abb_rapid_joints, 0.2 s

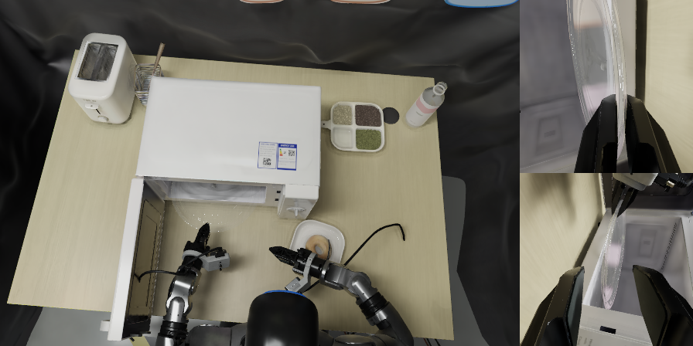R joints -20 -42 31 -17 -51 -34 13, 216 15 114, 29 91 -30, 10 28 95, 35. L joints 15 33 9 -27 58 -6 -20, 270 200 82, 91 -16 -39, -38 6 -92, 5. Camera 76 56 1138, 32 1 -95, 8 -100 1
T_ROB_R: MoveAbsJ [-19.9,-42.3,31.4,-16.8,-51.1,-34.0,13.0], vmax, fine, tool0;
T_ROB_R: g_MoveTo 35.4;
T_ROB_L: MoveAbsJ [15.0,32.7,8.9,-27.4,58.1,-5.7,-20.0], vmax, fine, tool0;
T_ROB_L: g_MoveTo 4.9;

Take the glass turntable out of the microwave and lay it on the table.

T_ROB_R: g_MoveTo 35.3;
T_ROB_L: MoveAbsJ [28.8,32.2,14.0,-34.1,56.8,-11.1,-10.5], vmax, fine, tool0;
T_ROB_L: g_MoveTo 0.0;
